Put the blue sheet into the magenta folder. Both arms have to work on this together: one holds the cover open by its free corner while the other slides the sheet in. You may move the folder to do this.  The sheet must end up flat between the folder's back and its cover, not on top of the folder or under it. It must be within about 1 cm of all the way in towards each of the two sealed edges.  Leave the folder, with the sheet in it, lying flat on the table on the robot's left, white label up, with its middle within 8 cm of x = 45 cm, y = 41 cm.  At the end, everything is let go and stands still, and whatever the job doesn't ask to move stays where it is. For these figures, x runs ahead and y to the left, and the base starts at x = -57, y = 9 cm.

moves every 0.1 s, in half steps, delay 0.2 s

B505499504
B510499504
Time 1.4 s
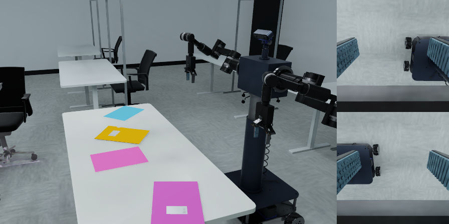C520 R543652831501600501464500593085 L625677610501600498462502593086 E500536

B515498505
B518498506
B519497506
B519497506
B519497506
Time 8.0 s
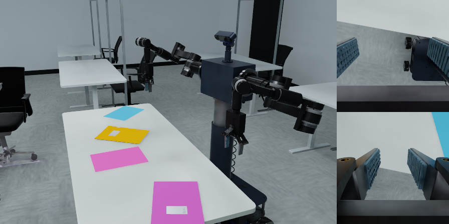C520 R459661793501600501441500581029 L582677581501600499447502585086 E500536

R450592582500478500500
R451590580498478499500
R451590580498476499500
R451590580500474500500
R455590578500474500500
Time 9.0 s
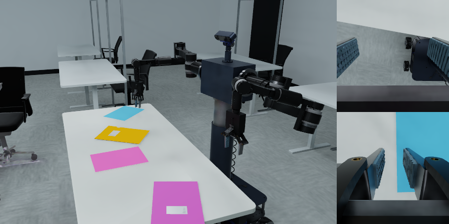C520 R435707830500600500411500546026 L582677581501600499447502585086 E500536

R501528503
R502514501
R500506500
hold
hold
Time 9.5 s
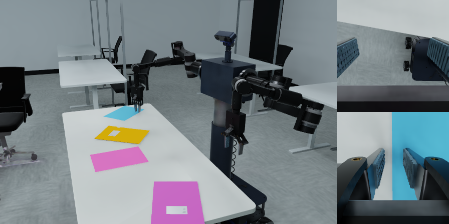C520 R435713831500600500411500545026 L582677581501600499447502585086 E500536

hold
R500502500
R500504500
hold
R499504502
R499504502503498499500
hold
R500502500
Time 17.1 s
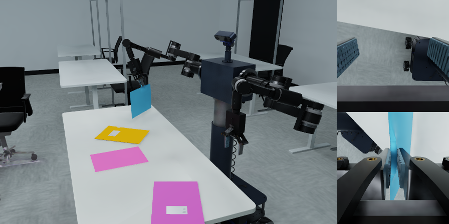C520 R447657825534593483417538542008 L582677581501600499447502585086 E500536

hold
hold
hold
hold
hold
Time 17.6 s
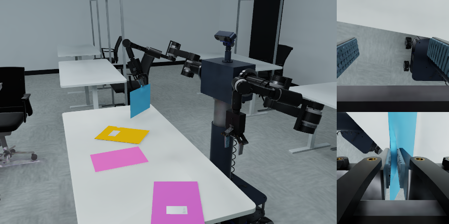C520 R447657825534593483417538542008 L582677581501600499447502585086 E500536

hold
hold
hold
hold
hold
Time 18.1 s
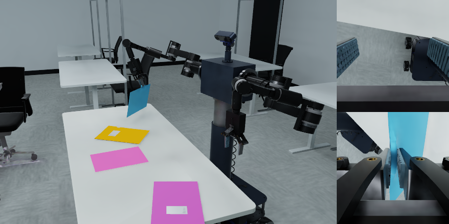C520 R447657825534593483417538542008 L582677581501600499447502585086 E500536

hold
hold
hold
hold
hold
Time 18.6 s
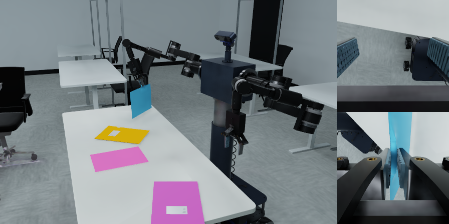C520 R447657825534593483417538542008 L582677581501600499447502585086 E500536

hold
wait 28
R504500493500496500508
R507500485500494500500
R513498471500488500500
R518498459500484500500
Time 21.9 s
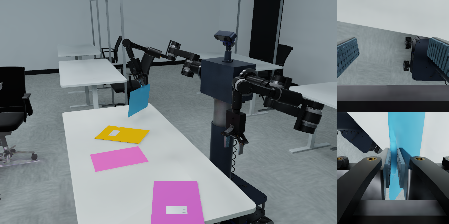C520 R447657824534593484416537540008 L582677581501600499447502585086 E500536

R526500443500478500500
R532500428500472500500
R538500411500466500500
R543500400501462498500
R549500389501456498500
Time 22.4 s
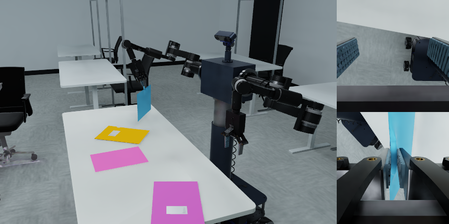C520 R454656809536593491410537522008 L582677581501600499447502585086 E500536

R550500383500454500500
R551500381500454500500
R551500381500454500500
R551500381500454500500
R551502381500454500500
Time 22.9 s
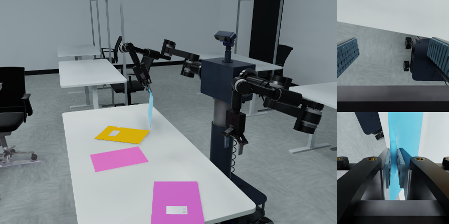C520 R468656775537593508410538480008 L582677581501600499447502585086 E500536

R552502380500454500500
R554500381500454500500
R554500381502454501500
R555500379502452501500
R553500382500454500500
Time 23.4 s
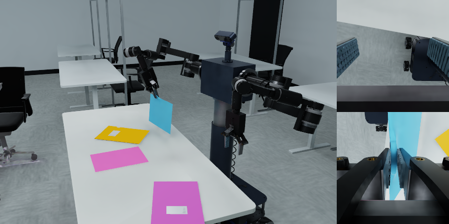C520 R481656743530593523426538444008 L582677581501600499447502585086 E500536

R550502388500458500500
R544502401500464500500
R542500413502466501500
R533500431502474501500
R528502442500480500500
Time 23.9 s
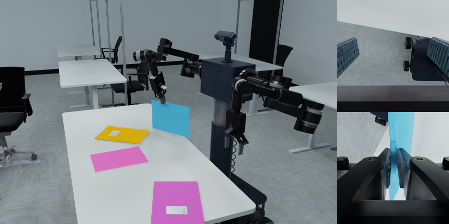C520 R492656716520593531450538422008 L582677581501600499447502585086 E500536

R520500460500484500500
R515500472499490502500
R507500485
hold
hold
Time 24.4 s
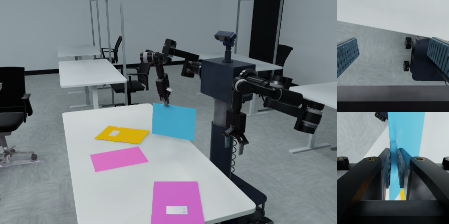C520 R498656705515593535463538415008 L582677581501600499447502585086 E500536

hold
hold
hold
B502505495
B503510489
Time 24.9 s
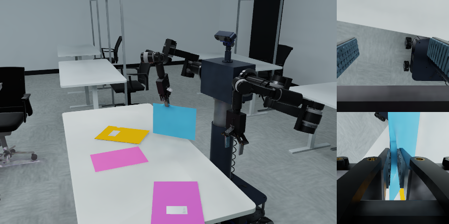C520 R498656704515593534463538415008 L582677581501600499447502585086 E500536

B504514485
B505517482
B505517480
B505518480
B505518480
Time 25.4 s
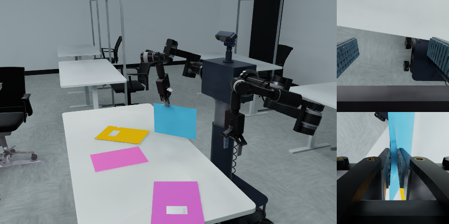C520 R499656704516593534461537416008 L579677578501600499449502586086 E500536

B505518480
B505518480
B505518479
B505518479
B505518479
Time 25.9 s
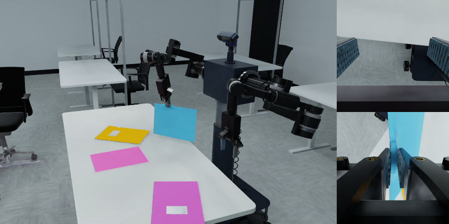C520 R500656703517593533457537418008 L574677574501600499454502589086 E500536

B505518480
B505518480
B505518480
B505518479
B505518479
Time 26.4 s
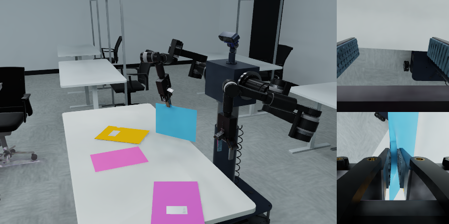C520 R501656702519593532453537420008 L569677569501600498458502591086 E500536

B505518479
B505518479
B505518479
B505518480
B505518480
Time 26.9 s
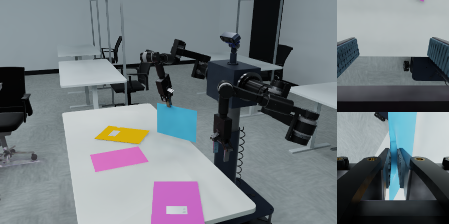C520 R502656701521593531449537423008 L563677565500600498463502593086 E500536

B505518480
B505518479
B505518479
B505519479
B505519479
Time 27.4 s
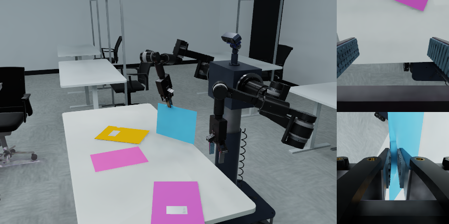C520 R503656700522593530445537425008 L557677561500600498467502595086 E500536

B505519479
B505518480
B505518480
B505518480
B505518479
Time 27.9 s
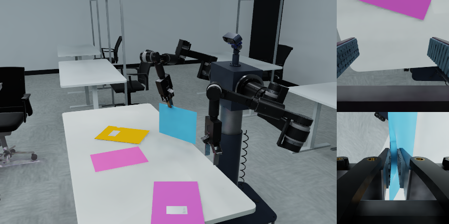C520 R504656699524593529441537428008 L551677558500600498472502596086 E500536

B505518479
B505518479
B505518479
B505519480
B505519480
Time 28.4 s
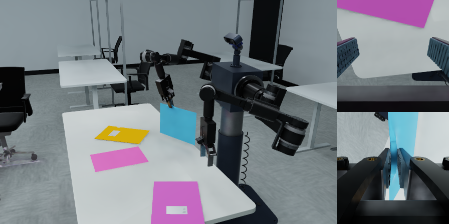C520 R505656699525593528438537431008 L545677555500600498477502597086 E500536

B505519480
B505518480
B505518479
B505518479
B505518479
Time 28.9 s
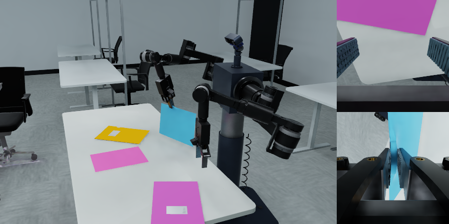C520 R505656697526593527435537434008 L538677552500600498482502598086 E500536

B505519479
B505519479
B504519480
B504518480
B504518480
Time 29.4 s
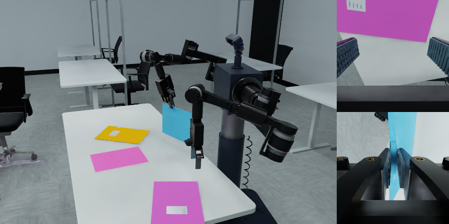C520 R506656696528593525431537438008 L532677549500600498487502599086 E500536

B505518479
B505518479
B505519479
B505519479
B505519480
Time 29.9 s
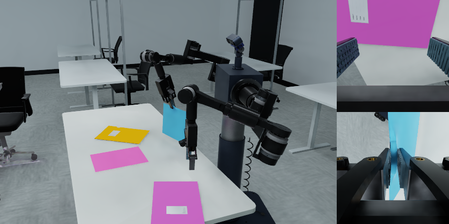C520 R507656695529593524428537441008 L525677547500600498492502600086 E500536

B505519480
B505518480
B505518479
B505518479
B504518479
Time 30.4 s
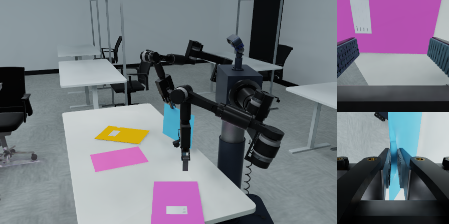C520 R508656694530593522426537445008 L519677545500600498497502600086 E500536

B504519479
B504519479
B505519480
B505519480
B505518480
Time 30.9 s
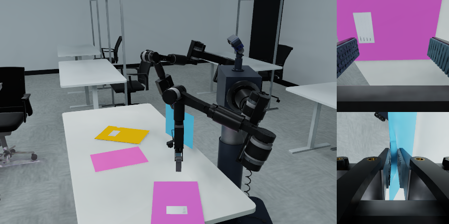C520 R508656693531593521423537449008 L512677543500600498502502600086 E500536

B505518479
B505518479
B505519479
B504519479
B504519480
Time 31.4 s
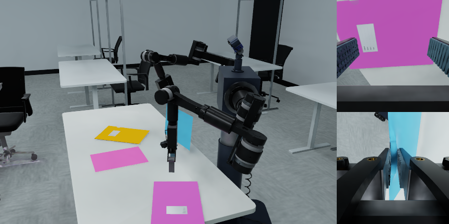C520 R509656691532593519420537452008 L505677542500600498507502600086 E500536

B504519480
B505518480
B505518480
B505518479
B504519479
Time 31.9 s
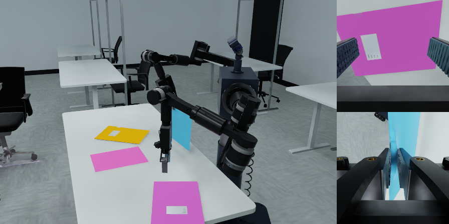C520 R509656690533593518418537456008 L498677541500600498511502599086 E500536

B504519479
B504519479
B505519479
B505519479
B504514485
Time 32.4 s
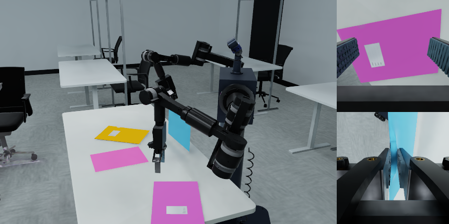C520 R510656689534593516416537461008 L491677541500600498516502599086 E500536

B502509491
hold
hold
hold
hold
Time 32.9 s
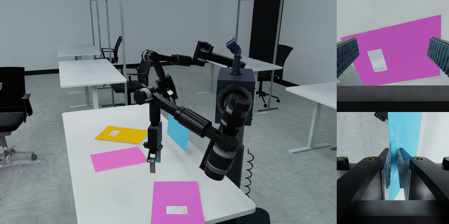C520 R510656688534593515415537463008 L487677540500600498519502598086 E500536

hold
hold
hold
hold
hold
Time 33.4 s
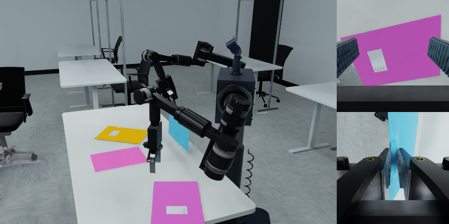C520 R510656688534593515415537463008 L487677540500600498520502598086 E500536

hold
hold
hold
hold
hold
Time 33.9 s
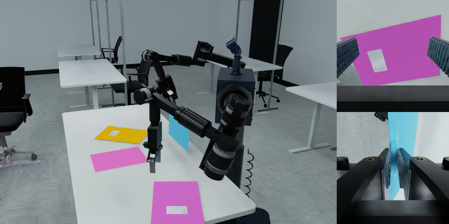C520 R510656688534593515415537463008 L487677540500600498520502598086 E500536

hold
hold
hold
hold
hold
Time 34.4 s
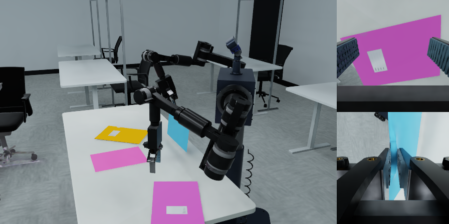C520 R510656688534593515415537463008 L487677540500600498520502598086 E500536

hold
hold
hold
hold
hold
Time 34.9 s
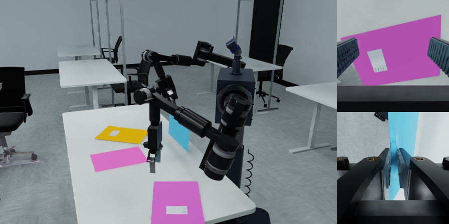C520 R510656688534593515415537463008 L487677540500600498520502598086 E500536

hold
hold
hold
hold
hold
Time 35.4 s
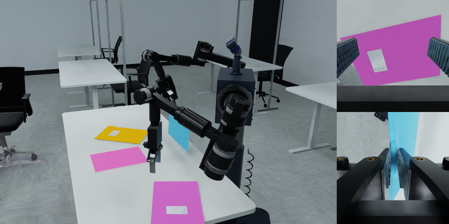C520 R510656688534593515415537463008 L487677540500600498520502598086 E500536

hold
hold
hold
hold
hold
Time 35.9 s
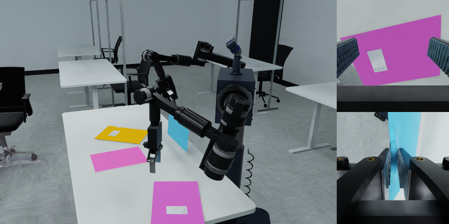C520 R510656688534593515415537463008 L487677540500600498520502598086 E500536

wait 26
L498506492502490498470
L499510484505480495470
L497518468510458488460
L497528454513438483471
L494536442514426479488
L493538436515420472500
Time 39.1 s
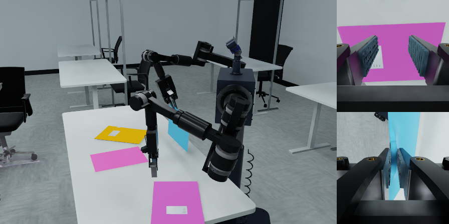C520 R510656688534593515415537463008 L486680535506600504495497600037 E500536

L495540434512418467500
L495538436509420465500
L495538434506422462500
L495540436503424456500
L495540438499426453500
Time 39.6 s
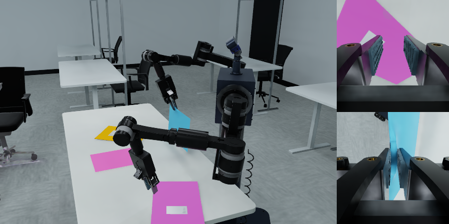C520 R510656688534593515415537463008 L484690518522594525426499567029 E500536

L493538436496424450500
L498540451497440458500
L501544463497454466500
L503544477498472478500
L509542492498488490500
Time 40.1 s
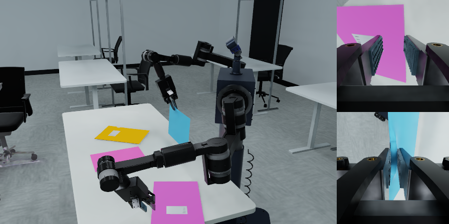C520 R510656688534593515415537463008 L483701502536582544407537508029 E500536

L508530498499496496500
L504520499
L502510500
hold
hold
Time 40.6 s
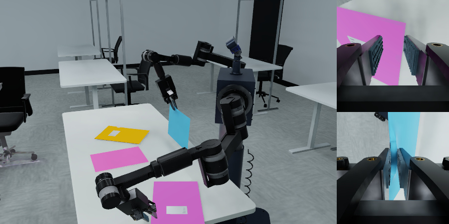C520 R510656688534593515415537463008 L485709500539580547410544499029 E500536

hold
hold
hold
hold
hold
hold
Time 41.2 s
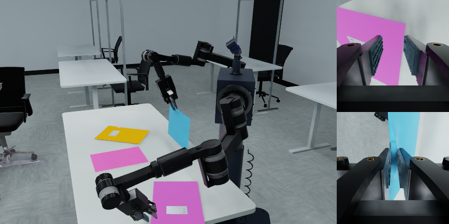C520 R510656688534593515415537463008 L485709500539579547410544499029 E500536

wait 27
L498502500
L498504500
hold
L500502500
L498504500
L498504500
L500504502
L500504500
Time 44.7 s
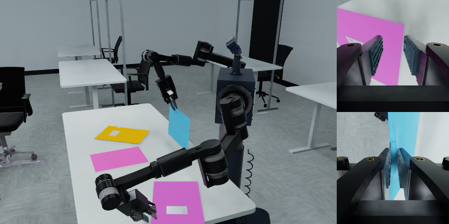C520 R510656688534593515415537463008 L485710500539579547410544499029 E500536

L498502500
L498504500
L500506500
hold
L498502502500498500500
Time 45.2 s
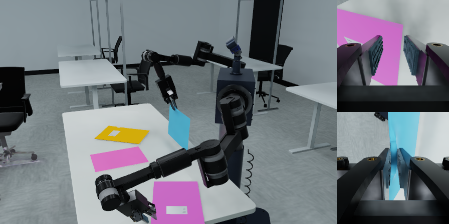C520 R510656688534593515415537463008 L484711500539579547410544499029 E500536

L498504502
hold
L500504500
L498504500
L498504500
